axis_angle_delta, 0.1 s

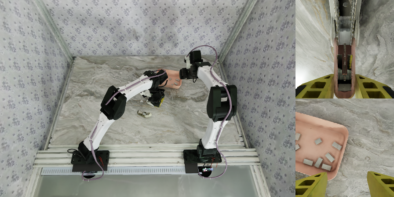R 476 -259 127, 50 6 -86, 11 -99 -1, 49. L 313 -86 52, -15 -30 -94, 88 -48 1, 21. Camera -172 -6 948, 50 0 -86, -1 -100 0

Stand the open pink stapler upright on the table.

right position: -0.6 0.0 -0.9; rotation: -0.17 0.97 -0.20 2.4; gripper: 5.0
left position: 0.0 -0.1 0.4; rotation: -0.89 0.04 -0.44 0.7; gripper: 1.1
